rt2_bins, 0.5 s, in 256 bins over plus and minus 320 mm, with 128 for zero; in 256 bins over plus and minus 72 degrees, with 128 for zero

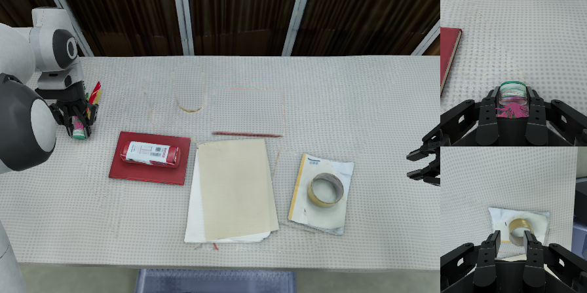R 369 -422 230, 7 25 -97, -98 19 -2, 33. L 526 398 26, -57 -1 -82, -2 100 0, 34. Camera 120 -24 835, 42 1 -91, 3 -100 0

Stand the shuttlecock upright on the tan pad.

0 127 126 130 127 129 127 155 128 128 128 128 128 128 151
